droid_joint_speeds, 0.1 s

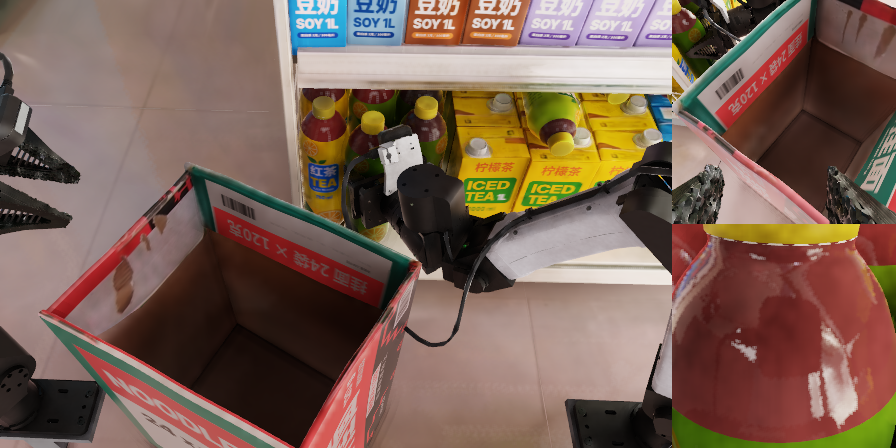R joints 61 106 50 42 34 8, 319 -41 285, 88 43 -20, 44 -90 0, 69. L joints -36 52 91 -85 34 32, 73 252 500, 13 -79 -60, -99 -14 -2, 51. Camera -267 -15 925, 60 2 -80, 4 -100 0

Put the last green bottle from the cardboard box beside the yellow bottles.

[-0.01, -0.01, 0.02, 0.16, -0.01, -0.01, 0.11, 0.00, 0.00, 0.00, 0.00, 0.00, 0.00, 0.45]
